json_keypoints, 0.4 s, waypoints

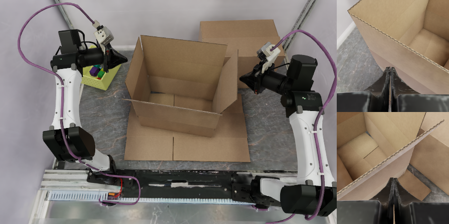R 333 -179 335, 60 74 -31, 77 -64 -1, 0. L 372 256 344, 54 -79 -28, -83 -56 -3, 0. Camera -166 -6 977, 46 10 -88, 13 -99 -4
{"right": {"points": [261.4, -267.3, 372.4, 325.7, -172.6, 334.9, 341.1, -185.3, 334.6]}, "left": {"points": [307.0, 350.2, 377.9, 364.1, 249.9, 343.4, 380.6, 261.1, 344.1]}}

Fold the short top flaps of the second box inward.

{"right": {"points": [273.5, -229.0, 383.4, 341.4, -137.1, 345.2, 356.6, -150.7, 345.1]}, "left": {"points": [305.3, 321.3, 383.7, 361.4, 221.3, 346.8, 377.9, 232.7, 346.6]}}
